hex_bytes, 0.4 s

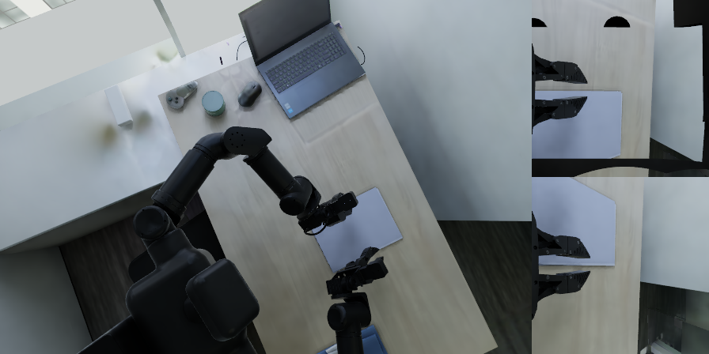R 398 1298 -139, 63 71 32, 45 0 -89, 25. L 290 1292 50, 51 82 26, 46 0 -89, 26. Camera 1375, 0 99 11, 100 0 0

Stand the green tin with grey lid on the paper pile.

966AB66DD8087FB7FFBFD7B05646347D38058389FF
